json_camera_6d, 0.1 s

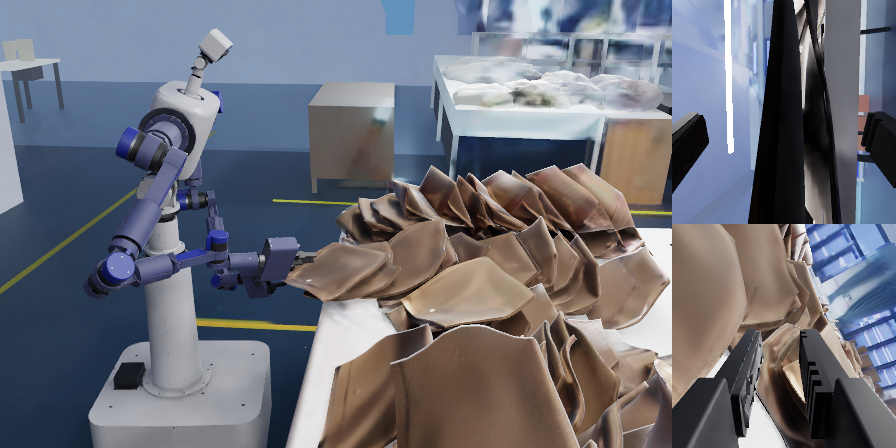R -75 99 1864, 90 -3 43, 31 -66 -68, 16. L -197 176 2205, 86 -12 -50, 31 90 30, 69. Base. Camera 923, 0 -94 -34
{"right": {"position": [-0.075, 0.099, 1.864], "rotation": [-0.307, -0.749, 0.587, 0.307, -0.662, -0.684], "gripper": 0.016}, "left": {"position": [-0.197, 0.176, 2.205], "rotation": [-0.414, 0.412, -0.812, 0.307, 0.903, 0.302], "gripper": 0.069}, "base": [0.000, 0.000, 0.000]}

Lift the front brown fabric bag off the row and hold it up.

{"right": {"position": [-0.079, 0.102, 1.868], "rotation": [-0.347, -0.704, 0.619, 0.261, -0.707, -0.657], "gripper": 0.026}, "left": {"position": [-0.191, 0.176, 2.202], "rotation": [-0.414, 0.413, -0.811, 0.305, 0.902, 0.304], "gripper": 0.068}, "base": [0.000, 0.000, 0.001]}
